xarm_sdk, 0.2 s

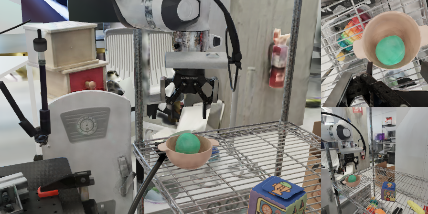R 632 277 121, 0 0 -100, -94 34 0, 75. Camera 278 -529 450, 31 89 -33, 94 -33 0
arm.set_servo_cartesian([631.9, 277.1, 120.6, -180.0, 0.0, -109.6])
arm.set_gripper_position(725)

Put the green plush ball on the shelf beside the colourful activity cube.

arm.set_servo_cartesian([630.0, 274.0, 107.8, -180.0, 0.1, -109.8])
arm.set_gripper_position(727)
